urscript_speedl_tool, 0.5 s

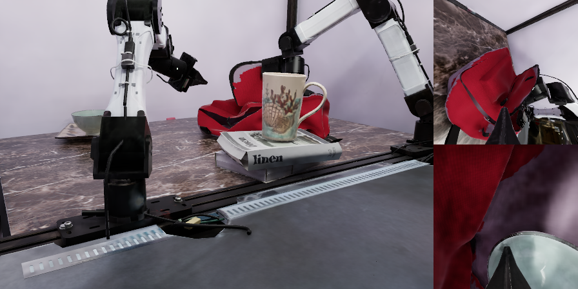R 222 221 1099, -6 90 -43, -63 30 71, 0. L -41 105 1161, 69 38 61, 48 -88 0, 0. Camera 269, 0 25 97, 100 1 0

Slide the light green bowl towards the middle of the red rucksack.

speedl(in_tool([0.000, 0.000, 0.000, 0.00, 0.00, 0.00]), a=5) # right
rq_move(255) # right
speedl(in_tool([-0.003, 0.001, 0.104, 0.01, 0.00, 0.02]), a=5) # left
rq_move(255) # left
